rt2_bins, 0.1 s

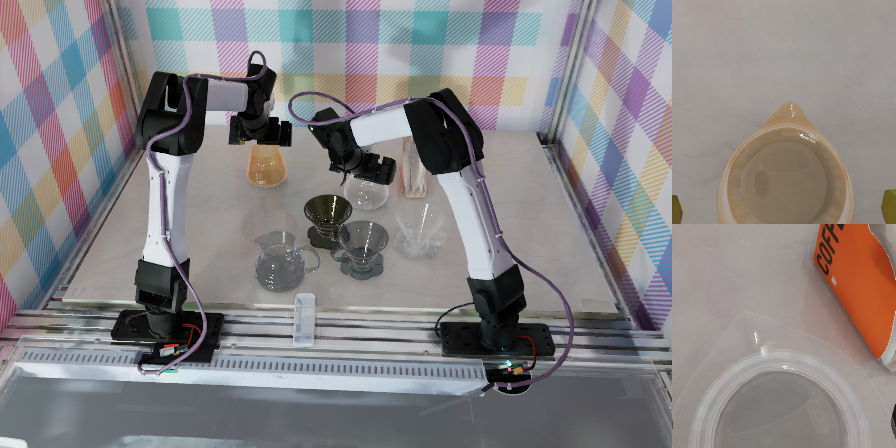R 438 -64 85, 68 -30 -67, -38 -92 3, 93. L 507 192 115, 61 2 -79, 0 -100 -2, 92. Camera -695 -44 843, 77 4 -63, 5 -100 0

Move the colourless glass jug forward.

0 128 128 128 128 128 128 0 128 128 127 128 129 128 0
